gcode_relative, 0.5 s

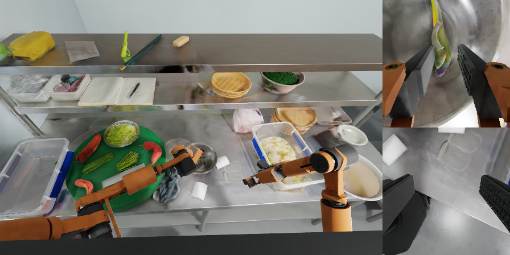R 387 -269 178, 34 18 -92, 46 -89 0, 72. L 563 -82 36, 41 -33 -85, 64 -56 53, 28. Base. Camera 58 1 853, 66 -4 -75, -3 -100 2

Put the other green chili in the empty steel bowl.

T2 G91 G1 X-2.4 Y3.0 Z20.7 A-0.3 B-0.7 C0.0 S29.9
